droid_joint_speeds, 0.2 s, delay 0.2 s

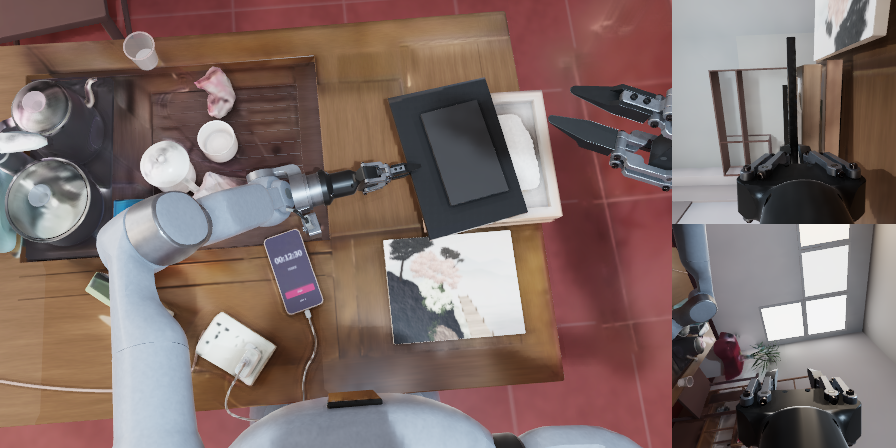R joints -107 5 120 111 53 25 -57, 344 -194 698, 41 91 0, 13 -6 99, 44. L joints 168 81 -62 -58 8 -15 -65, 499 -166 77, 15 -99 -1, 1 1 -100, 12. Camera 166 15 1139, 22 -2 -98, -8 -100 0

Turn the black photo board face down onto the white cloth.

[0.00, 0.00, 0.00, 0.00, 0.00, 0.00, 0.00, 0.51, 0.04, 0.01, 0.00, 0.04, 0.00, -0.01, -0.01, 1.00]
